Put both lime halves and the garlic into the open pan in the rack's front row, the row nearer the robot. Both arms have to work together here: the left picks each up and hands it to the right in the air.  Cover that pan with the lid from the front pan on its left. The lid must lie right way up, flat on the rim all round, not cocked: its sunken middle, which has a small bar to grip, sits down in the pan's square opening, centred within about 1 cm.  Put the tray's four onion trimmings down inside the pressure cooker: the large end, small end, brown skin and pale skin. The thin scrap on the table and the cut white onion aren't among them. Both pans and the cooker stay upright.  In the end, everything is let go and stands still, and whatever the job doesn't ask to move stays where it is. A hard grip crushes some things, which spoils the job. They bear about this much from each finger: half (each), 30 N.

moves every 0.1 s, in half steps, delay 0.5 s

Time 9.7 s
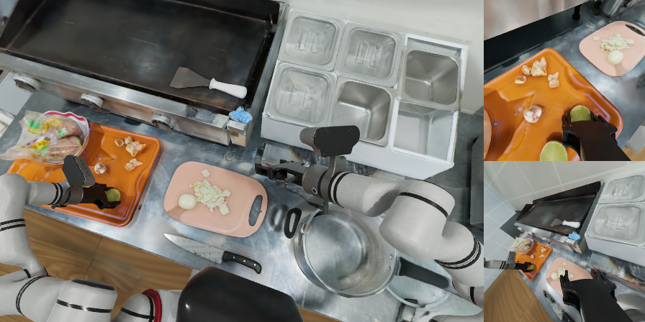C568 R516645305454575547589538527063e594607241 L393719304529594519555500417051e386650240

R473498509496496503500 L500492500
R471498509 L500490500
R471498509496498503500 L500486502
R475498508 L501486504
R477500506498498500500 L498484502
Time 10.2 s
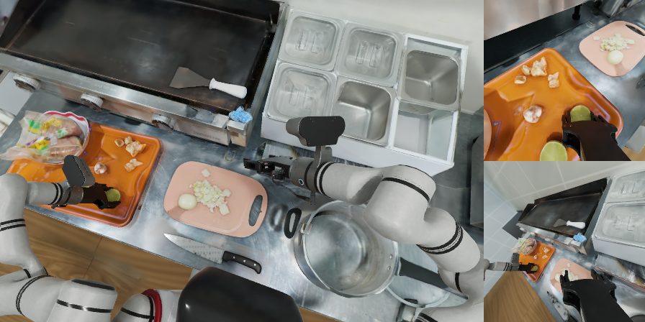C568 R510644307452575545588540527063e589607245 L393719304529594519555500417051e386650240

R477498506498496500500 L498484502
R479498506498496502500 L498482502
R483500505 L498484500
R483500505496498501500 L498486500
R485498505 L498488500
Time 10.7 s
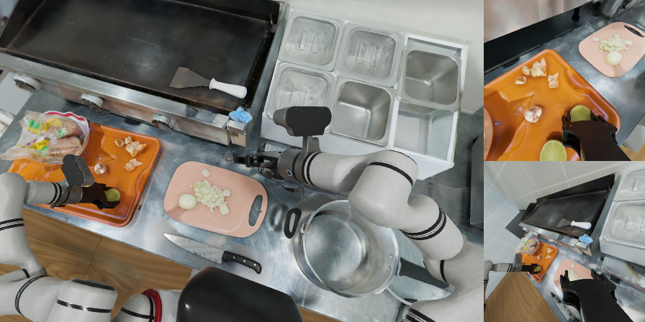C568 R504644310450575542586542528063e583606249 L393717304529594519555500417051e385649240

R486500500 L498486500
R486502500 L498488500
R489502504498500502500 L498490502
R492500503 L498488502
R492500501498498500500 L498486502
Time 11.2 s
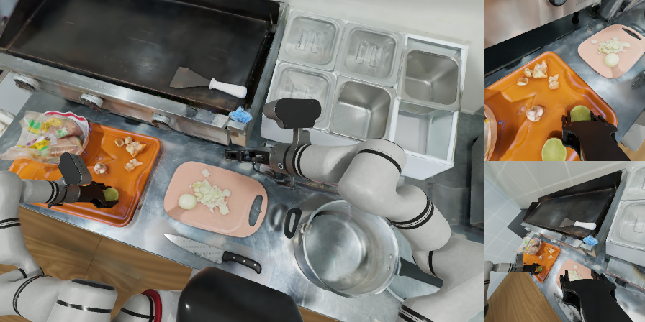C568 R499643312448576540585543529063e579605251 L393715304529594519555500417051e385648240

R492498501 L498484502
R490500500498498500500 L498486500
R492502501 L498486500
R492502501498498502500 L498486500
R492500501 L498486502
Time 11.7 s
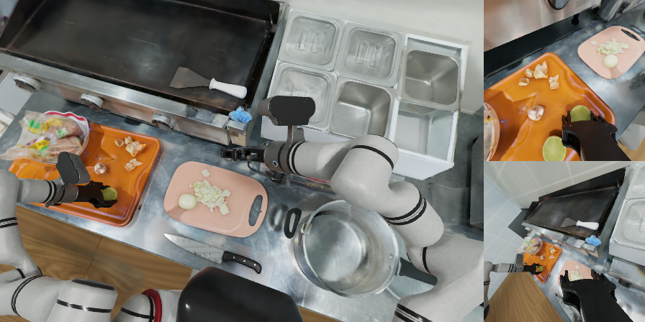C568 R497643313447576539585544529063e577605252 L393713304529594519555500417051e384647240

R492500501496498503500 L498486502
R490498502 L498484500
R492500499 L500488502
R495500497 L500494502
L500496500
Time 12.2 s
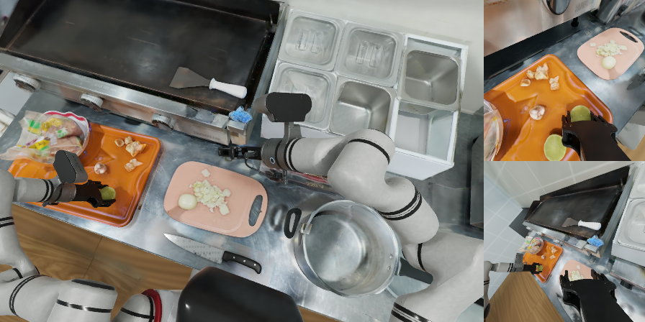C568 R495643313447576538584545529063e575605253 L392710304529594519555500417051e383646240

L500496500
hold
hold
hold
hold
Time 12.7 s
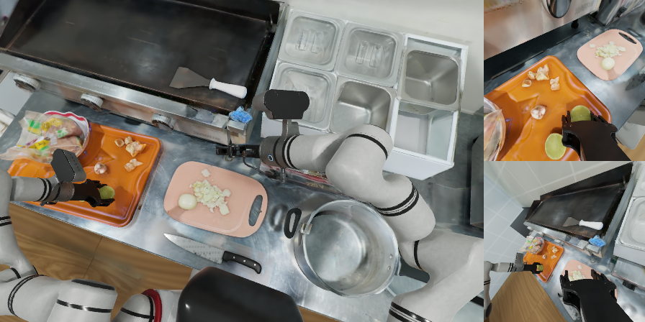C568 R494643314446576537584546529063e574605254 L392709304529594519555500417051e383645240

hold
L507478503503506495500
L515456504509510492500
L521466506510510490500
L527486503508510490500
L529494505507510491500
L531494505508510490500
L527494505508508490500
L527496503507508491500
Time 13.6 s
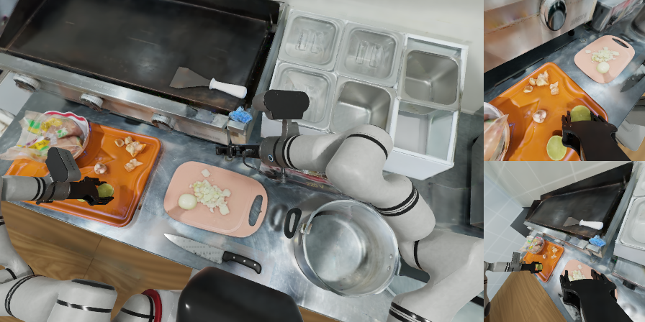C568 R494643313446576536584546529063e574605254 L394703305533592522552502414051e382644240

L529498505507508491500
L534498506507508491500
L532498507507508491500
L532498507507508491500
L528498507507506493500
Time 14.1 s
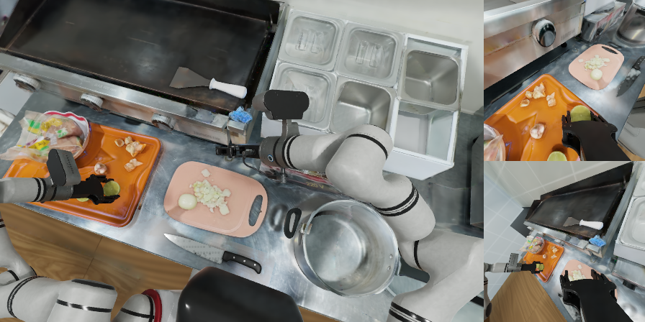C568 R494643313446576536584546529063e574605254 L401701306542587525544504410051e383645239

L528496507507506493500
L530492507507506493500
L532492507507506493500
L532492507507508493500
L532492507507508491500
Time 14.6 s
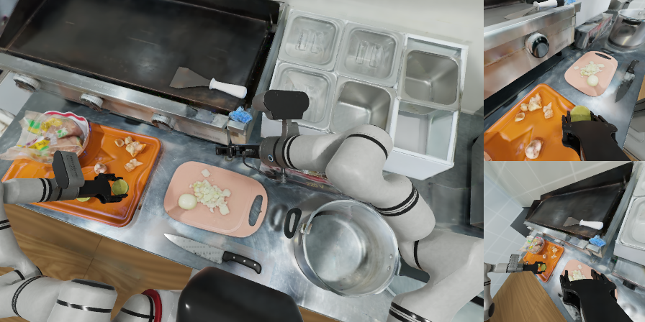C568 R494643313446576536584546529063e574605254 L408700307550583526538506408051e384648239

L532490507505506491500
L529492503505504493500
L556472509510510488500
L584454514515516479500
L596440516518518477500
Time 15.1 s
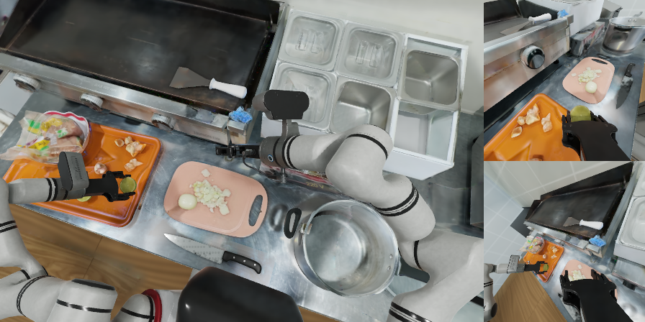C568 R494643313446576536584546529063e574605254 L415698308556578528533509406051e386650240

L593436512517518479500
L591430511517516479500
L587428511517516479500
L585428512519516479500
L588426513518516477500
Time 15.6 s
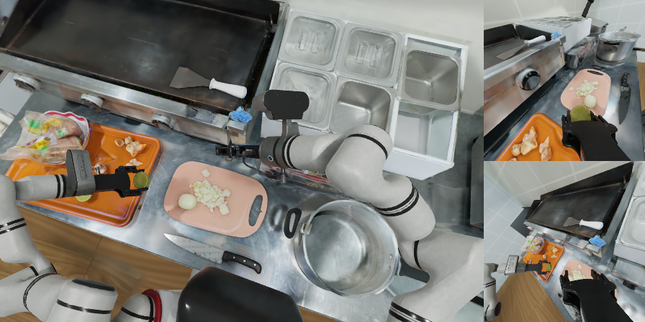C568 R494643313446576536584546529063e574605254 L429691310567569528526514404051e389653242

L589426511518516477500
L589428511520518476500
L591432511520518476500
L593436512520518476500
L570458506515514483500
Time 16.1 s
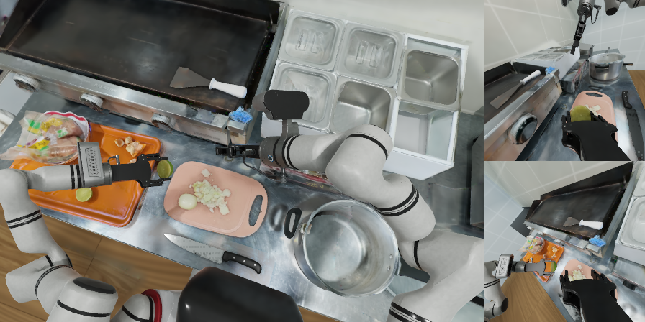C568 R494643313446576536584546529063e574605254 L451673313582551527516525404051e394657248

L543478505508508488500
L529490503505504493500
L527492503503504493500
L527494503503504495500
L523494504503504495500
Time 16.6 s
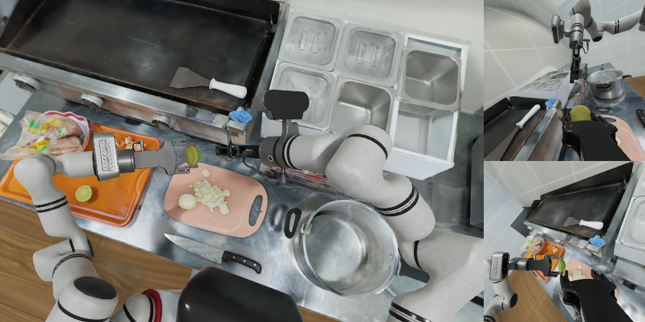C568 R494643313446576536584546529063e574605254 L472656316593529520508539408051e402661256

L521494503503504495500
L519494503503502495500
L519496503
L517496503504502497500
L513498502
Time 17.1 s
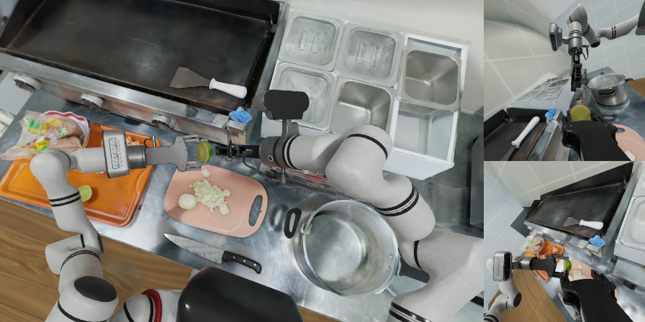C568 R494643313446576536584546529063e574605254 L479653317596523517506543410051e406662259

L513500502
L513502502500502498500
L514502502
L513502502
L513502502
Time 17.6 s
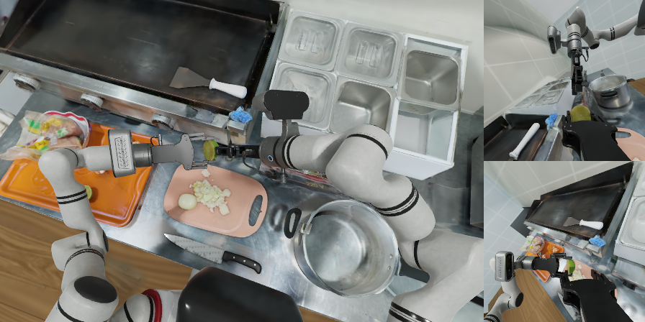C568 R494643313446576536584546529063e574605254 L483652317597520516506545411051e408663260

L513502502502500498500
L513502502
L513502502
L514502502
L514502500
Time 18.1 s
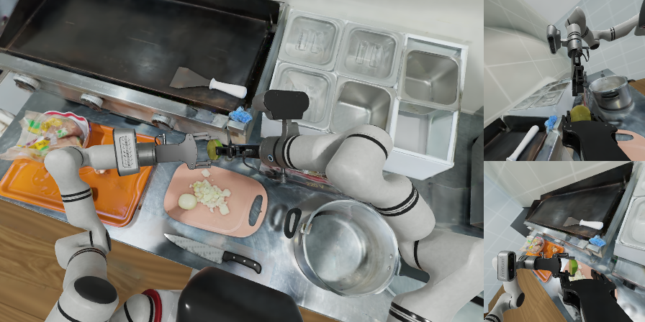C568 R494643313446576536584546529063e574605254 L486652318597519515505545411051e410664261

L513502502502502500500
L509500503
L506500501
hold
hold
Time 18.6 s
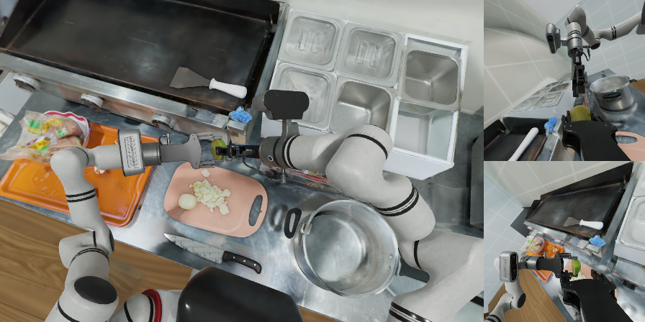C568 R494643313446576536584546529063e574605254 L488652318597518516506546411051e411665261

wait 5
R492518510
R485534517
R488532514
R488524512
R486522513
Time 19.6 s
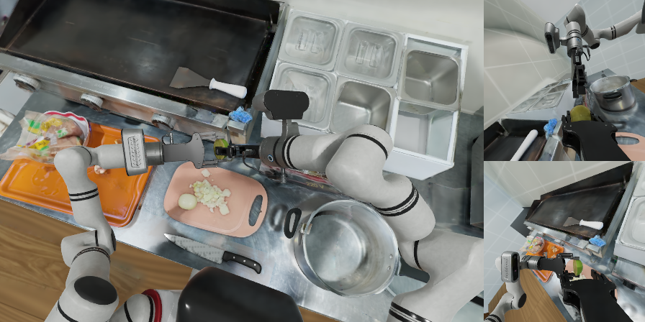C568 R494643313445576536584546529063e574605254 L490652318597518515505547412051e412665261

R486522511
R487516508
R491512508
R493510507
R493510507
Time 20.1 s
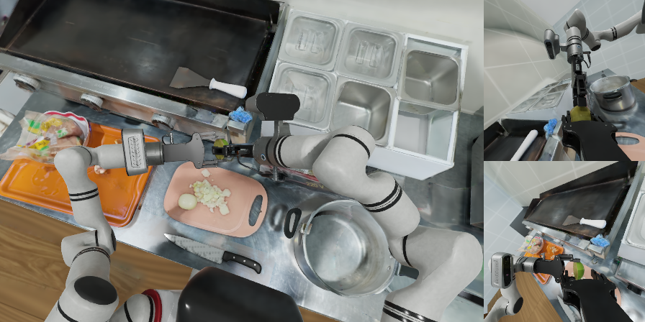C568 R491649316445576536584546529063e572608255 L490652318597518515505547412051e412665261

R493510507
R493510507
R495508505
R496504503500500498494
R498500502500500498494
